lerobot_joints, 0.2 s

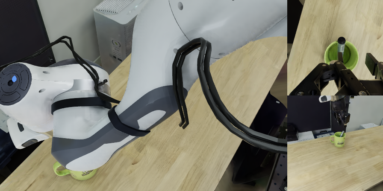R joints 6 33 6 -105 -31 132 -66, 634 76 174, 4 -32 -95, -99 -17 1, 46. Camera 294 363 862, 30 -55 -78, -88 -48 0
{"j1.pos": 6.5, "j2.pos": 32.7, "j3.pos": 6.2, "j4.pos": -104.7, "j5.pos": -31.0, "j6.pos": 132.0, "j7.pos": -66.1, "grip.pos": 52}

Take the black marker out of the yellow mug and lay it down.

{"j1.pos": 6.0, "j2.pos": 34.5, "j3.pos": 5.7, "j4.pos": -103.7, "j5.pos": -33.5, "j6.pos": 134.8, "j7.pos": -69.1, "grip.pos": 53}
